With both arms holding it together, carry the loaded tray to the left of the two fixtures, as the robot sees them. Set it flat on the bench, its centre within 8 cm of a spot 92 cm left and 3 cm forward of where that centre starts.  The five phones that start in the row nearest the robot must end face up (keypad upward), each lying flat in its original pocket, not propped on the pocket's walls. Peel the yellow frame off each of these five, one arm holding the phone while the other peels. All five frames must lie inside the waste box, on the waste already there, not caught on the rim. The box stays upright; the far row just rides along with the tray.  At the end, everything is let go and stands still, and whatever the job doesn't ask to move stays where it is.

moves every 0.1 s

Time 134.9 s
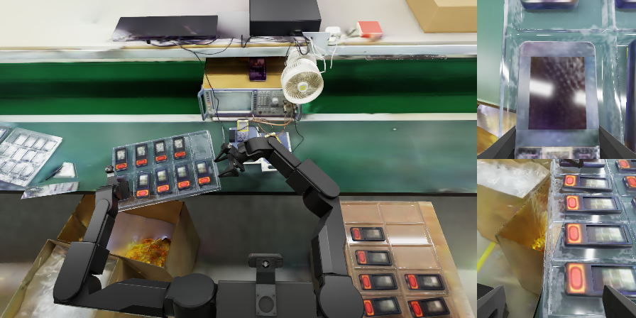C556 R472742403415548479476500597069e571727370 L370769395487582556598500522054e372724291

L501508499
L501509499
L501512499
L501514498
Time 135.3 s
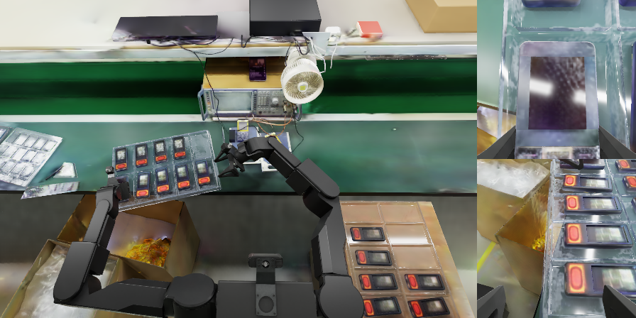C556 R472742403415548479476500597069e571727370 L369771396487581557597500522054e372724291

L502512498
L503509498
L503506499
L503505499
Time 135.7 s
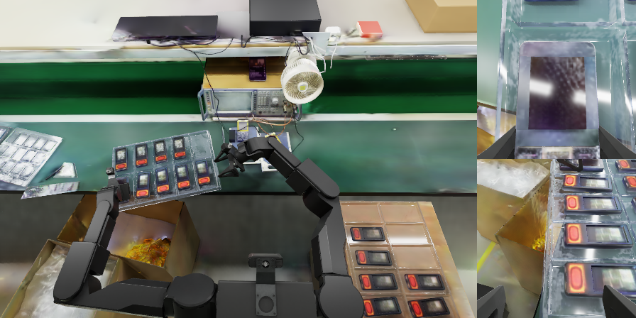C556 R472742403415548479476500597069e571727370 L369773395487582556597500522054e372724291

L503505499
L502503500
L502502500
hold
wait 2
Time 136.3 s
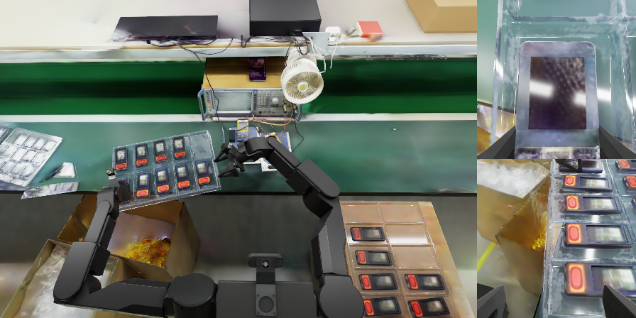C556 R472742403415548479476500597069e571727370 L370773395487582555597500522054e372724291

L501501501501501500514
L501501501501501500506
hold
hold
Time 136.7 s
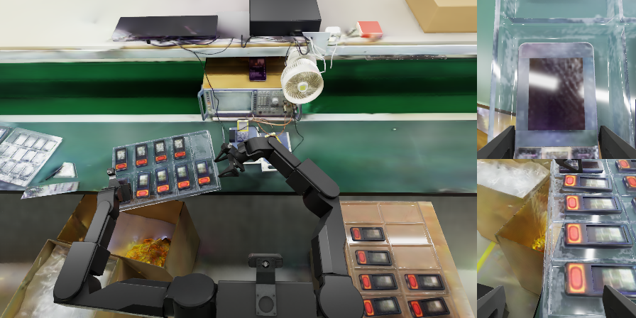C556 R472742403415548479476500597069e571727370 L370774395488582556598499522060e372724291

hold
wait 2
L505481502501501500505
L511463505501502500505
L523465513505505501500
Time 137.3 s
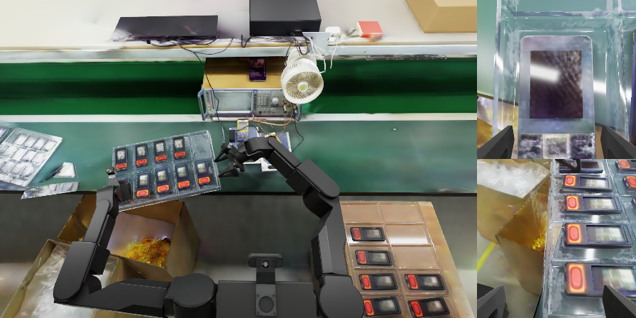C556 R472742403415548479476500597069e571727370 L371770395488584554598500522063e372724292

L534472522510507501500
L536489517506508501500
L529490514505507501500
L519493510504504501500
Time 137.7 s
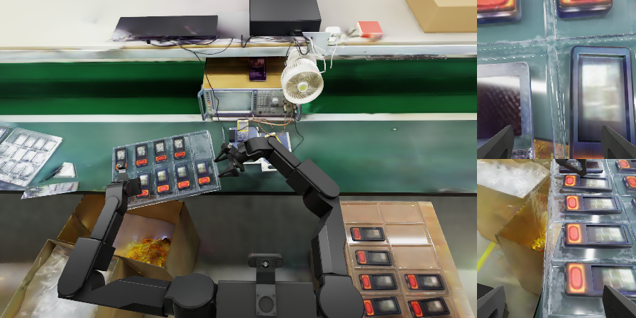C556 R472742403415548479476500597069e571727370 L381768400493581559599499514063e373726295

L515495509505503501500
L515497507504503501500
L514499505502503501500
L512500505502503501500
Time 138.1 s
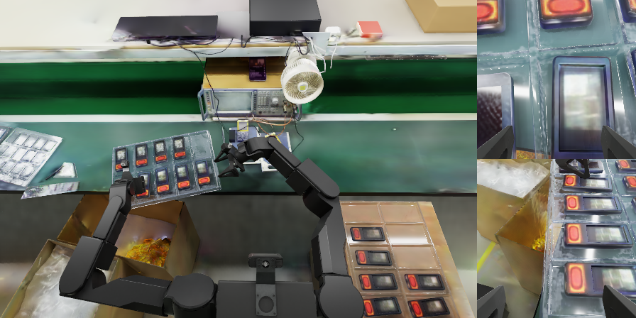C556 R472742403415548479476500597069e571727370 L385767402494578562599498513063e373727296

L511502505502503501500
L510504503501503501500
L511504503501503501500
L510504503501503501500
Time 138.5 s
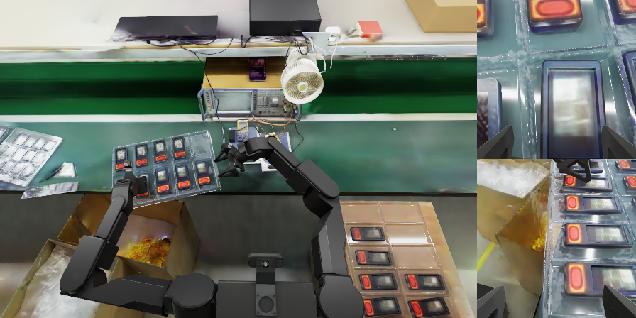C556 R472742403415548479476500597069e571727370 L387768403495577564599498511063e373728297

L509502502
L506501500
L505499500
L505499500
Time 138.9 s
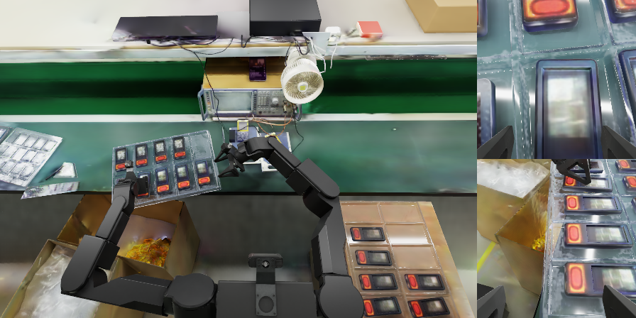C556 R472742402415548479476500597069e571727370 L388769403495577564599498510063e373728297

L504499500
L504499500
L503500500
hold
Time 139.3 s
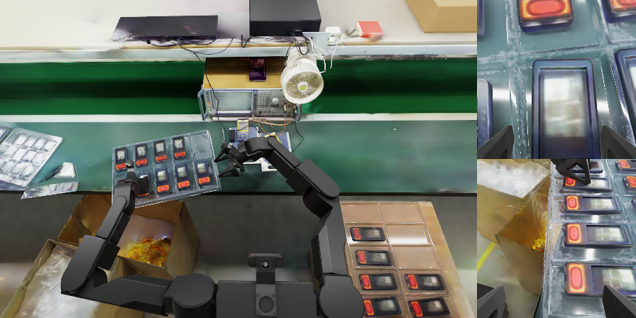C556 R472742402415548479476500597069e571727370 L389769403495577564600498509063e373728297

hold
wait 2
L503502501500498501500
L506503501
L510506501
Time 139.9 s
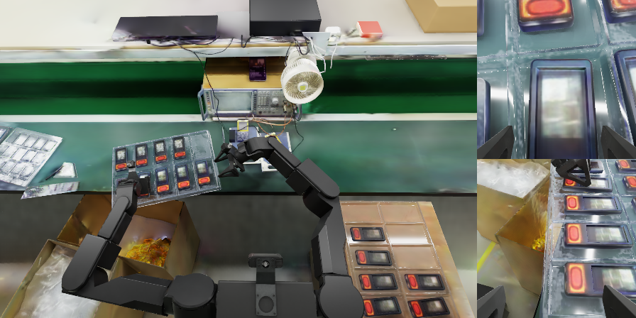C556 R472742402415548479476500597069e571727370 L390769404493577564599500511063e373729298

L505506500
L500507500
L500506500
L500506500
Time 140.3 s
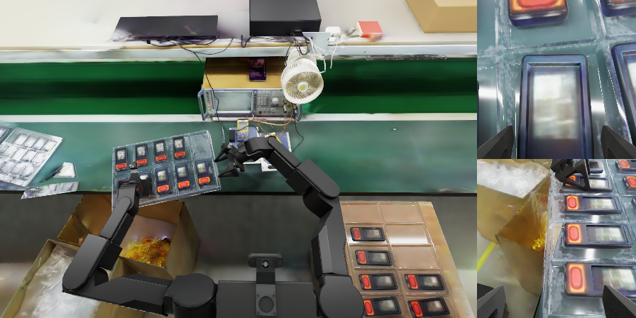C556 R472742402415548479476500597069e571727370 L390771404493576564599500510063e373729299

L500506500
L502505500
L504504500
L503504500
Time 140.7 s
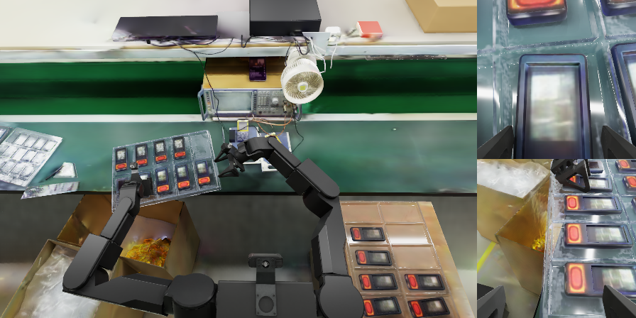C556 R472742402415548479476500597069e571727370 L391772404493576564599500511063e373729299

L503502500
hold
hold
hold
L501500500500499500479
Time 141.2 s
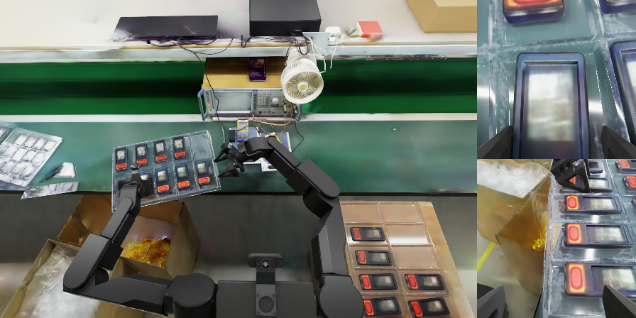C556 R472742402415548479476500597069e571727370 L391773404493576564599500511058e373730299

L501500500500499500479
L502500501500501500489
L501501501500500499490
L499501500500499499490
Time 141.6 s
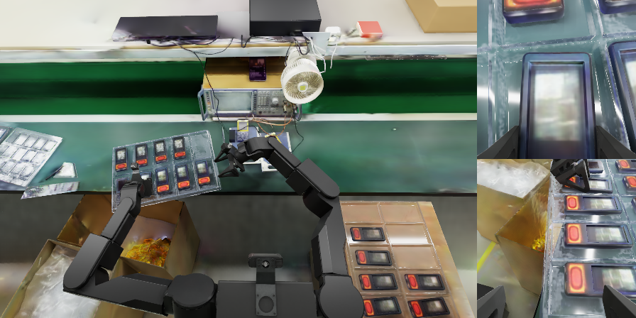C556 R472742402415548479476500597069e571727370 L392773404493576564599500511053e373729299

L503479500500502500490
L506458500500504500490
L515457502503511499490
L521464504507516499490
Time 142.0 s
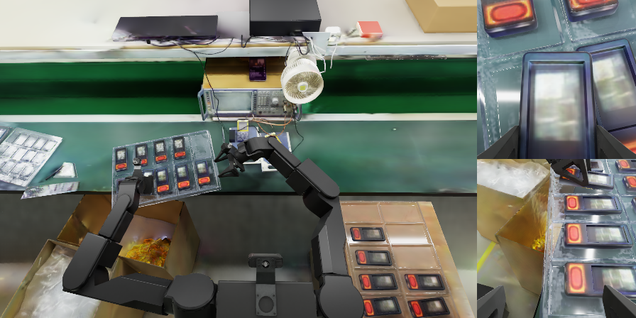C556 R472742402415548479476500597069e571727370 L397765403502578562600500498053e373728299

L521478498504516498490
L522480498504517498490
L518476499505516499490
L516475499505515498490
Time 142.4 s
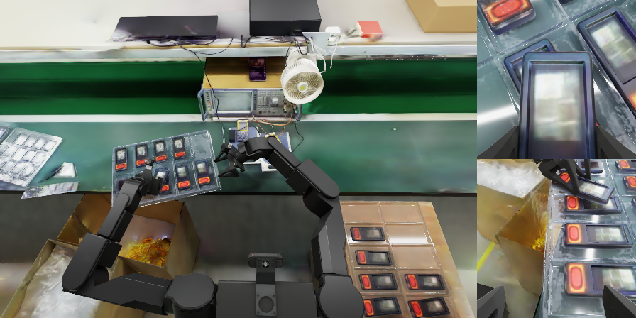C556 R472742402415548479476500597069e571727370 L410762401521577560595498469053e373728299

L516475500505515498490
L514477501504514498490
L515478503504514497490
L519478504505516497490
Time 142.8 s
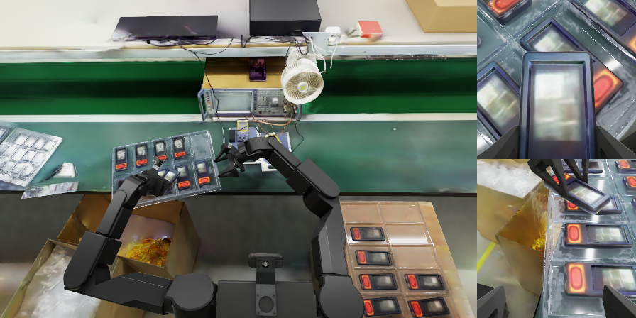C556 R472742402415548479476500597069e571727370 L420758399537576553583498445053e374729301

L519478503504516497490
L517477504504514497490e503510514
L517477505505514497490e504511516
L520480503504516496490
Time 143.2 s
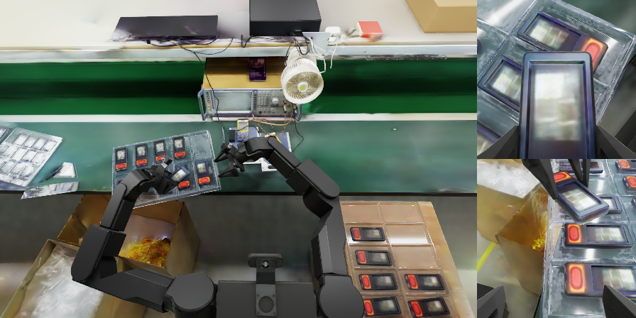C556 R472742402415548479476500597069e571727370 L431753398552573544565499424053e376732307

L518487502502515497490
L518483504503515497490
L519479503503516497490
L520480504503515497490
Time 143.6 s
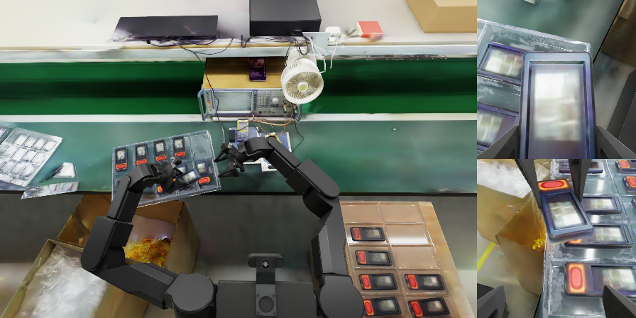C556 R472742402415548479476500597069e571727370 L441750396563572529543499410053e379735316

L521483504503515497490
L523484504502516497490
L524486508501509498490e510487522
L522487511501502498490e507484516
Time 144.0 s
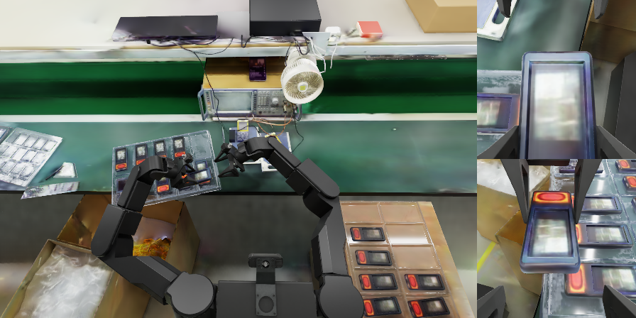C556 R472742402415548479476500597069e571727370 L452747396570570516524498403053e384734326

L515489507502501500490
L510491505
L510493505
L509491505e502487504
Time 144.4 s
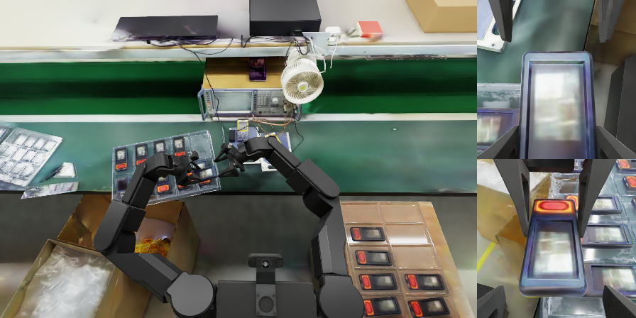C556 R472742402415548479476500597069e571727370 L457746398570570516524498403053e386733329

L510490503e502485504
L506490502
L506492502
L507493503
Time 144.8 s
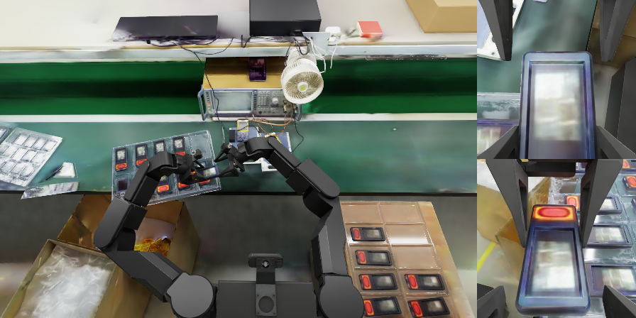C556 R472742402415548479476500597069e571727370 L460746399570570516524498403053e386730331

L508491502
L507491503
L504491502e501489501
L501492501e500489499
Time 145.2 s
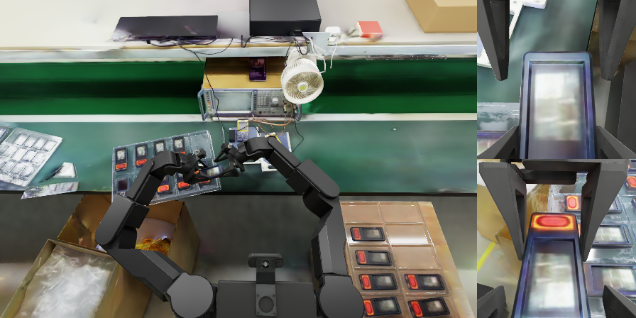C556 R472742402415548479476500597069e571727370 L463746400570569515523498403053e387729332

L497492501
L496492501
L496493500
L496492501
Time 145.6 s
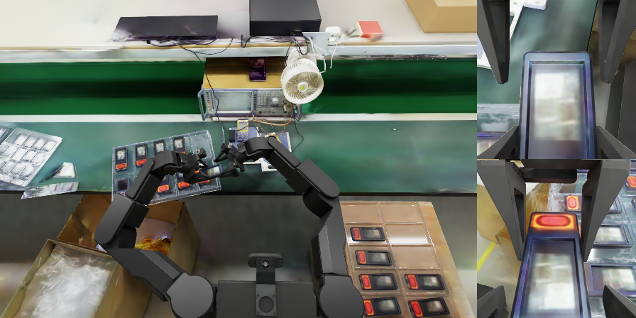C556 R472742402415548479476500597069e571727370 L464745400570570516523499403053e388728333

L498494500
L498496500
L498498500
L497498500
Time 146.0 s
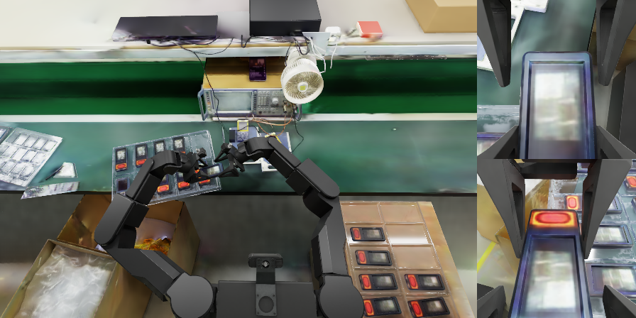C556 R472742402415548479476500597069e571727370 L464744400570570516523500403053e388728333

L498499500
hold
hold
hold
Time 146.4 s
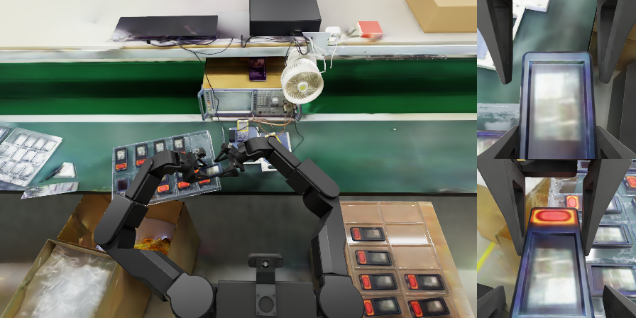C556 R472742402415548479476500597069e571727370 L463744400570570517524500403053e387727332

R500501500500500500473
R500501500500500500473
R500500500500500500486
R500500500500500500490
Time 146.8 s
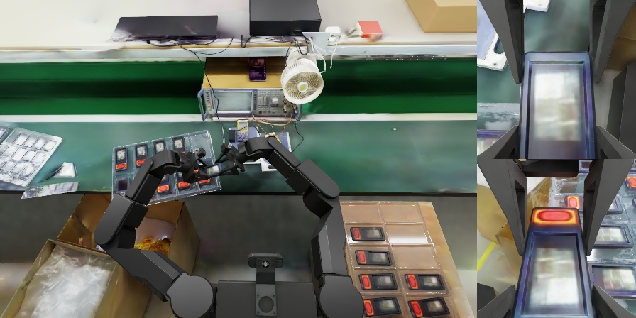C556 R472742402415548478475500597053e571727370 L463744400570570517524499403053e387727332

R500501500500500500490
R500500500500500500490
L500500500500500500514
L500500500500500500512
L500500500500500500509
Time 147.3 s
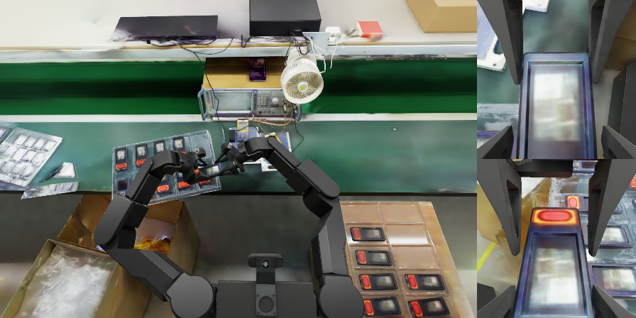C556 R472742402415548478475500597053e571727370 L463744400570569517524500403064e387727332

hold
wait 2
L490491498
L481481495
L474473496
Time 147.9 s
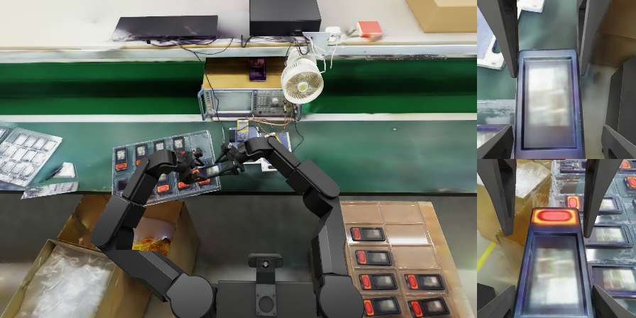C556 R472742402415547478475500597053e571727370 L460739397570570516521500402064e386725330

L473475499
L481486502
R500500500519490505490 L491496504e499487496
R500501500538479510490 L497501503e500487498
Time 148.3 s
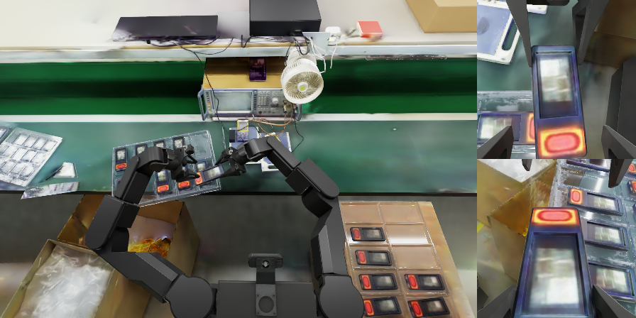C556 R473744402417552480464476590053e570728370 L455734397570570517522501403064e385722327

R496489502538477515490 L495501503
R495486499538475518490 L495501503
R499490496546470518490 L496502503
R505493492557466514490e529472498 L498502502
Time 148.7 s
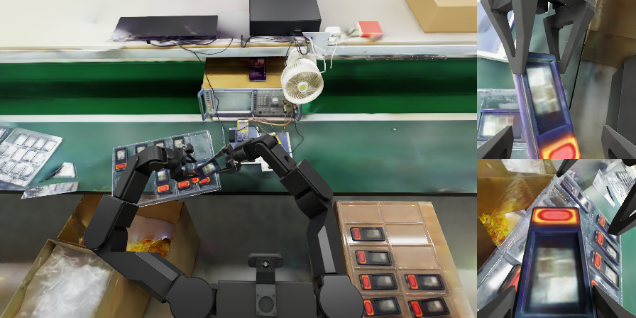C556 R468741405412542481454425548053e568730370 L454733397570569517523501403064e385720327

R515499488557468507490 Le500491498
R511502492546474507490 Le500490498
R505506496544476508490 L497498500
R506506498542477510490 L500497500
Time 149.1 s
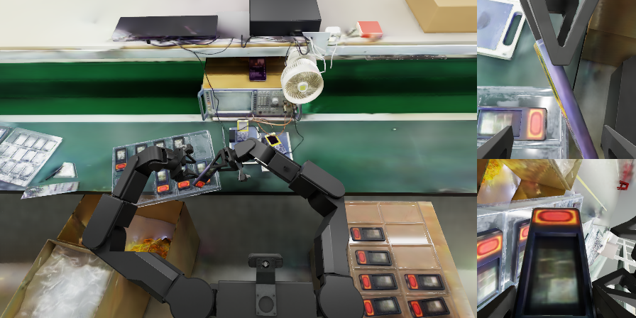C556 R469739402414547479463415463053e575726369 L454735397570570517524500403064e385718327

R509505501541478511490 L506501502
R509510504540479510490 L510504503501500498500
R508509507540479510490 L514508503501501498500
R507507511540480510490 L516510501500501498500
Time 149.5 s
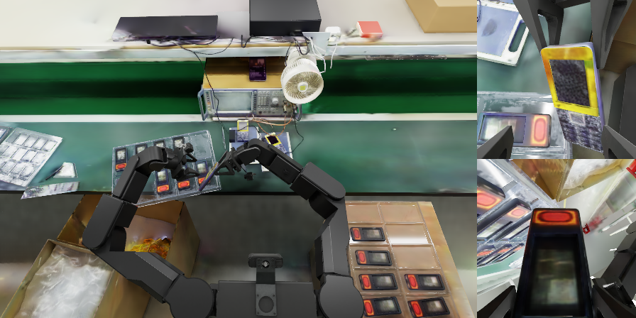C556 R472740400415548477500458409053e576729369 L455734399572567520526500403064e385718327

R503505511521491506490 L513511499
R498503507517492506490 L516510497500504500500
R499500502526485508490 L517508499501503500500
R499500505523488507490 L518510499500503500500
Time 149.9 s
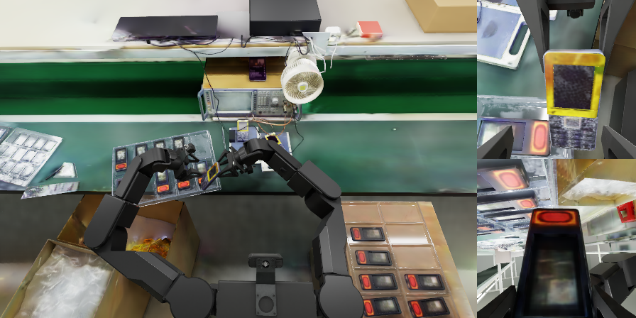C556 R472742400416549477520489403053e573729370 L457736400572566520527500404064e385719327

R499498507512495505490 L515508497500504500500
R501496505 L514507498500503500500
R500497503 L515507499
R499498501 L516509498500503499500
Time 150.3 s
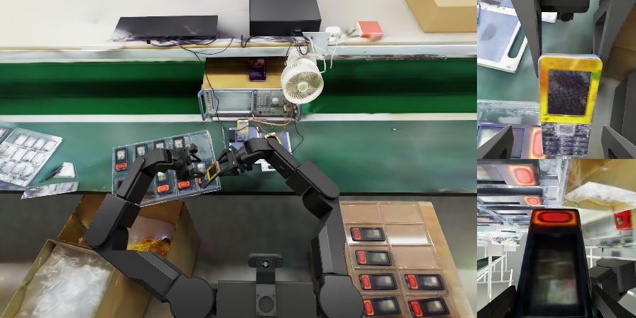C556 R472743402415548478525500403053e571729370 L459737401573565520527500404064e385720328

R499498501 L517509497500504499500
R499498501 L513508497500503500500
L511505497
L510505496
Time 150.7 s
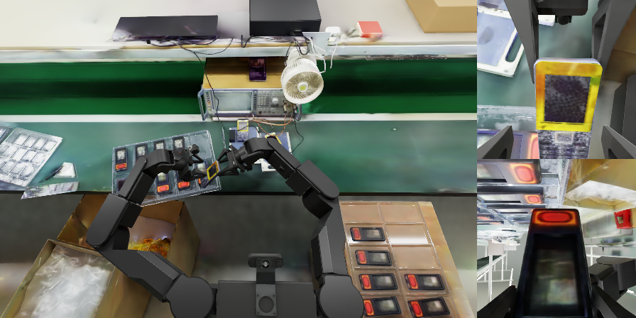C556 R472742402415548479525500403053e571729370 L461738401574564520526500403064e386721329

L509505496
L509505496
L507504498
L504503499
